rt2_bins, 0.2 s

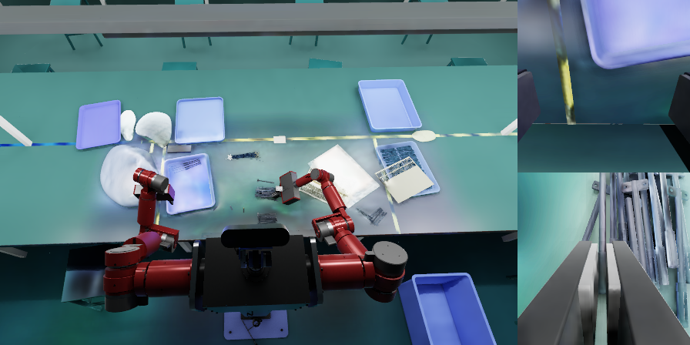R 463 -119 23, -2 64 -77, 100 3 0, 4. L 388 424 157, 3 -2 -100, -1 -100 2, 78. Camera -139 6 1376, 48 -3 -88, -4 -100 1

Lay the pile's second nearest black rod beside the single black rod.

0 133 129 142 129 125 125 251 129 107 128 120 130 128 1
